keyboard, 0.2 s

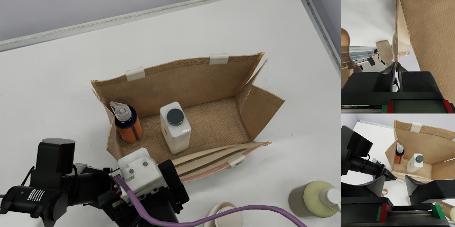R -57 569 80, -39 47 79, 88 -4 47, 66. L -70 687 86, 70 68 19, 4 -30 95, 4. Camera 818, -1 94 34, 100 1 0

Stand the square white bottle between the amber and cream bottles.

R> d12 f3 w23 k2 e1 l1 z5 L> x4
